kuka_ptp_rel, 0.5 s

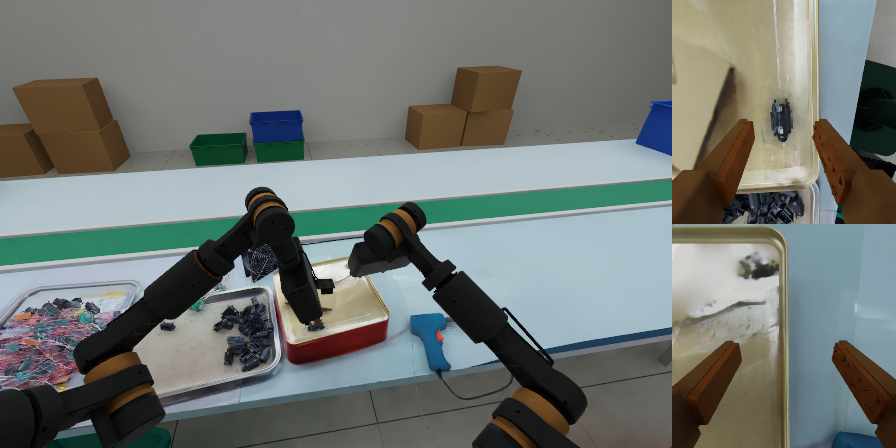R joints 154 -118 60 50 4 -88 -156, 642 -76 103, 48 15 -86, 30 -95 0, 51. L joints -136 -106 140 -82 -33 106 11, 506 52 112, 7 -25 -97, -97 -25 0, 33. Base. Camera 55 0 628, 83 2 -55, 2 -100 0

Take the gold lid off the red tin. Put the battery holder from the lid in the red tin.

R: PTP_REL {A1 -2.77, A2 2.39, A3 -4.55, A4 2.65, A5 3.06, A6 0.72, A7 2.14}
R: GRIP(27.8)
L: PTP_REL {A1 2.69, A2 0.59, A3 1.06, A4 -0.42, A5 2.58, A6 -2.22, A7 -2.21}
L: GRIP(32.2)
